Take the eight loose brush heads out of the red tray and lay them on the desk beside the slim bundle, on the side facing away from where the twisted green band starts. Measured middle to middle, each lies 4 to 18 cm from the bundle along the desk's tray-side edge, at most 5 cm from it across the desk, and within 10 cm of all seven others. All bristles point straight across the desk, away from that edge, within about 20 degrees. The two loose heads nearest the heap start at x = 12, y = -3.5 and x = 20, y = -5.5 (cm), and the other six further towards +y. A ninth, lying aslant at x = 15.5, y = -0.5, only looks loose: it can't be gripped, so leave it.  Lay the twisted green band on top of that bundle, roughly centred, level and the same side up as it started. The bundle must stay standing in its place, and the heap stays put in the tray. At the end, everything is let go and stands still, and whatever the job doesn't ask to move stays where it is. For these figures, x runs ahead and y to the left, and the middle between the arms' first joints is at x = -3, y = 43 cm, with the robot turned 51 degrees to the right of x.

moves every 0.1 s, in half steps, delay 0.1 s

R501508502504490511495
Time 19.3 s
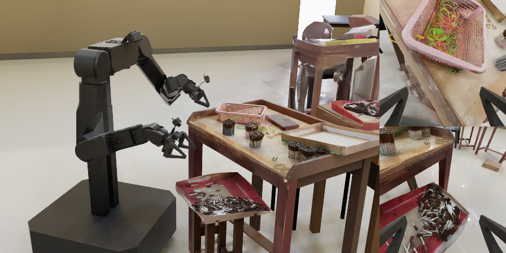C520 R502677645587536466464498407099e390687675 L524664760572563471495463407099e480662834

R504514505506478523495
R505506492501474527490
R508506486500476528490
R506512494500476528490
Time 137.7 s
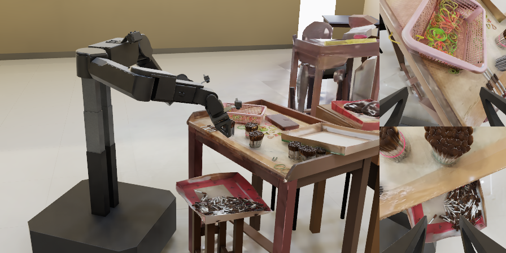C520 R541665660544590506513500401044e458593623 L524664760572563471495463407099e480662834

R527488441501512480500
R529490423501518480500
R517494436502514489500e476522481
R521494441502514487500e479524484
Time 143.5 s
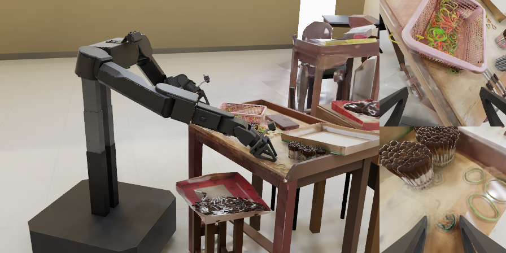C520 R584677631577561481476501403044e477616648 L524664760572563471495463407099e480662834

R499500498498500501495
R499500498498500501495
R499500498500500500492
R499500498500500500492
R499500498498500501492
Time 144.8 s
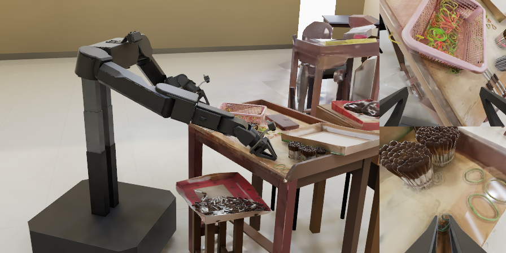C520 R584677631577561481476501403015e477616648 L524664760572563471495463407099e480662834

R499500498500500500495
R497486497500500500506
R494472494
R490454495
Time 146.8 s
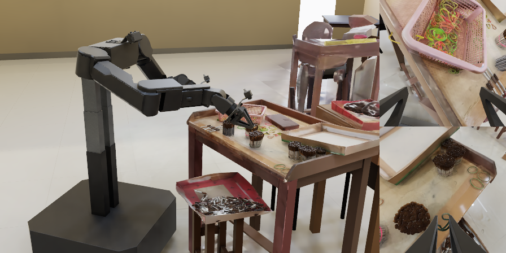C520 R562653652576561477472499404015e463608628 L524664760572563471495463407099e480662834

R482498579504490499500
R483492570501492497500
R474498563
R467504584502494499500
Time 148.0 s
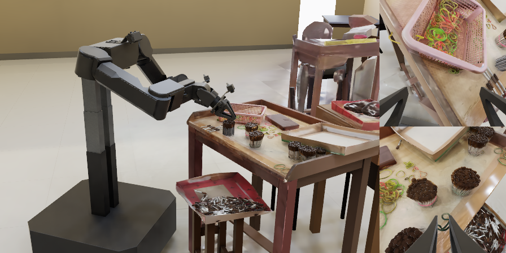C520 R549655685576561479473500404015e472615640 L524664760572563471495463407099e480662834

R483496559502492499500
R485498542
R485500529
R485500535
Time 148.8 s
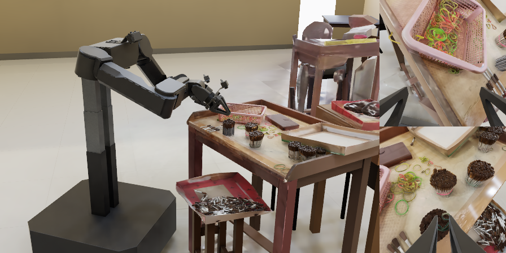C520 R544654697577560480475500403015e477617648 L524664760572563471495463407099e480662834

R490500525
R491498527
R491498522
R494498517
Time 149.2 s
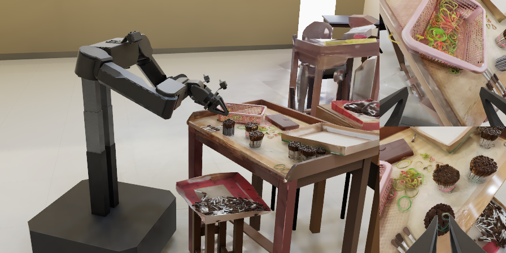C520 R543655700577561480475500403015e478618650 L524664760572563471495463407099e480662834

R496498512
R497498510
R497498510
R496498508
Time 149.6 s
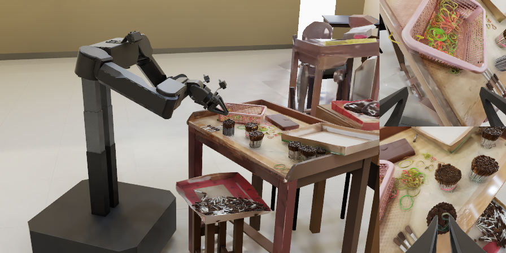C520 R542655701577561480475500403015e478618650 L524664760572563471495463407099e480662834

R498500505
hold
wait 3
R508506499500500500509
R514514497
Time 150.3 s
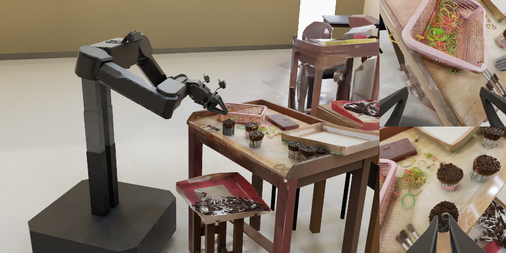C520 R542655702577561481476500403015e478618651 L524664760572563471495463407099e480662834

R511512496
R511512490
R512506493
R512512491
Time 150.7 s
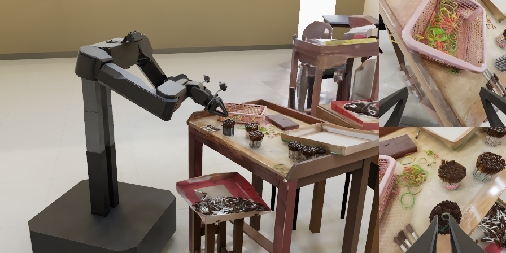C520 R543658702577561482477500403015e478620651 L524664760572563471495463407099e480662834

R511508494
R508508493
R509508495e492524501
R506510494e492526501
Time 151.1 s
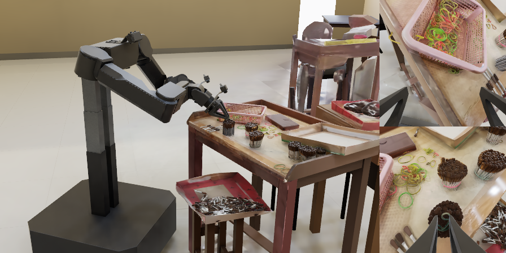C520 R544660702577561482477500403015e477622651 L524664760572563471495463407099e480662834

R502514493
R504504492
R506496494
R506496494
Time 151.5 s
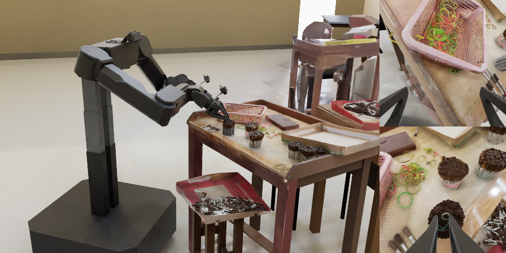C520 R544662702577561482477500403015e476626651 L524664760572563471495463407099e480662834

R506496494502502499524
R506496494502502499524
R504500492500502500515
R502502493
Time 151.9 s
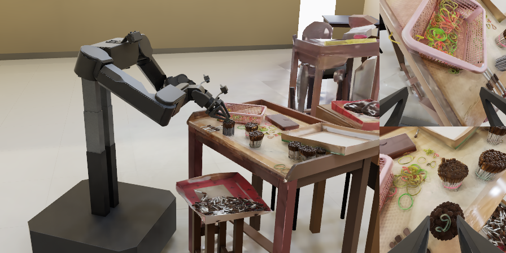C520 R544661702578560482477501403037e476626651 L524664760572563471495463407099e480662834

R501502496
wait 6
R500482500
R500464500
R499436503
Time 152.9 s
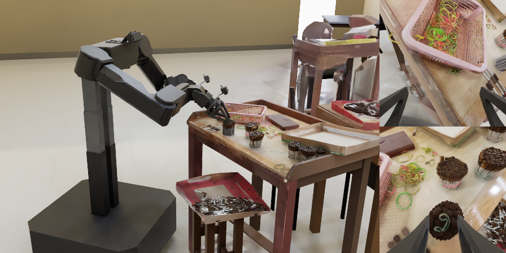C520 R544661701576562481476500403038e477624651 L524664760572563471495463407099e480662834

R496416506
R472422517499496496500
R450436520
R454462525499492496500
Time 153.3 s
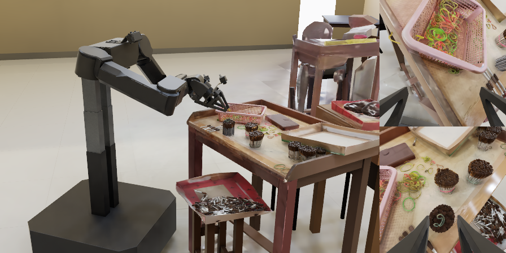C520 R541647701577560479474500404038e479615651 L524664760572563471495463407099e480662834

R465506515502496506500
R478506510
R484498508
R483500506
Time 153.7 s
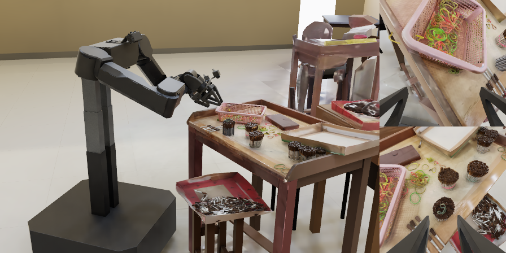C520 R535644704577561481475501403038e479617651 L524664760572563471495463407099e480662834

R483500506
R481498507
R486500503
R491502499
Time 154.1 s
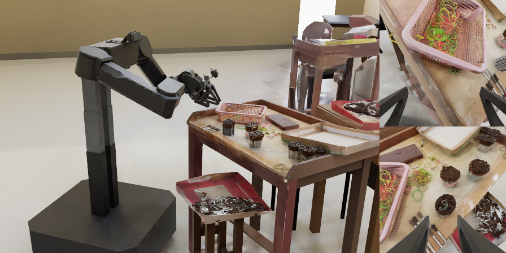C520 R533644705577561483477501403038e478618651 L524664760572563471495463407099e480662834

R493502498
R494502500
R496502499
R496502501
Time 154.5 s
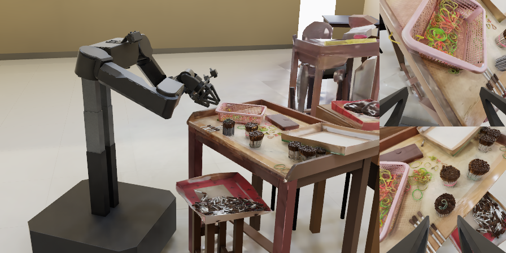C520 R533644705578561483478501403038e478618650 L524664760572563471495463407099e480662834

hold
hold
hold
hold
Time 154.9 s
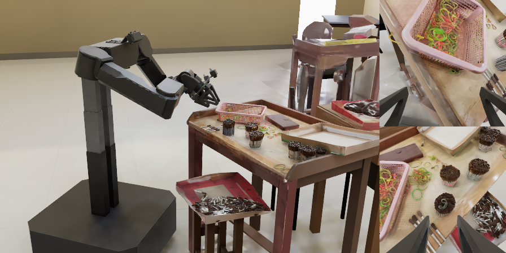C520 R533644705578561483478501402038e478618650 L524664760572563471495463407099e480662834

hold
hold
hold
hold
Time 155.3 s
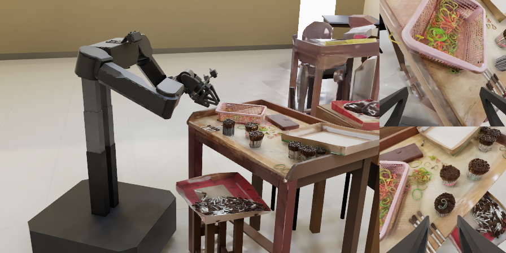C520 R533644705578561483478501402038e478618650 L524664760572563471495463407099e480662834

hold
hold
hold
hold
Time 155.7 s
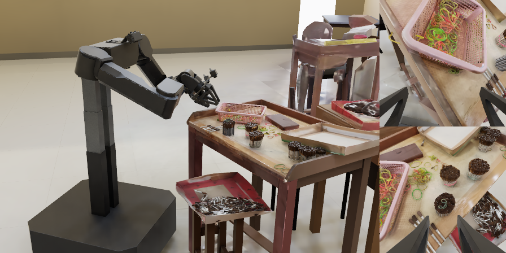C520 R533644705578561483478501402038e478618650 L524664760572563471495463407099e480662834

done
